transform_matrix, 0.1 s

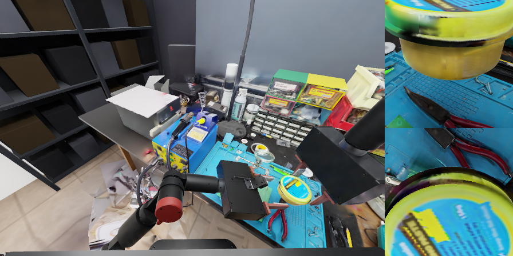R 275 -306 178, 1 0 -100, -100 -1 -1, 69. L 276 -233 152, -1 -98 -21, -100 1 1, 70. Base. Camera 107 3 530, 77 -1 -64, -1 -100 0
right matrix: 0.012 -1.000 0.007 0.275 -1.000 -0.012 0.000 -0.306 0.000 -0.007 -1.000 0.178; gripper: 0.069
left matrix: 0.005 -1.000 -0.012 0.276 -0.210 0.010 -0.978 -0.233 0.978 0.007 -0.210 0.152; gripper: 0.070
base: 0.000 0.000 0.000

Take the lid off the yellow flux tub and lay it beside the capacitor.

right gripper: 0.029
left matrix: 0.004 -1.000 -0.013 0.276 -0.210 0.012 -0.978 -0.251 0.978 0.007 -0.210 0.149
